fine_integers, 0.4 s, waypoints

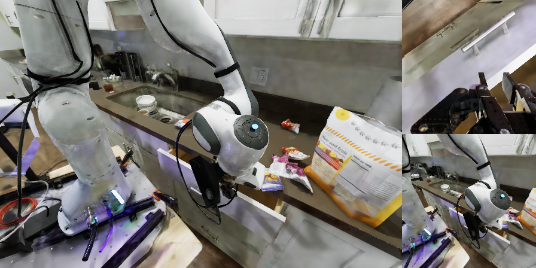R 296 -256 1, 19 33 -92, 31 87 38, 27. Camera -8 -485 481, 56 60 -57, 73 -68 0
29575,-25601,90,5153,29093,5516,2662

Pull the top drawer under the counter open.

36833,-25955,1364,-3160,29913,2248,2685
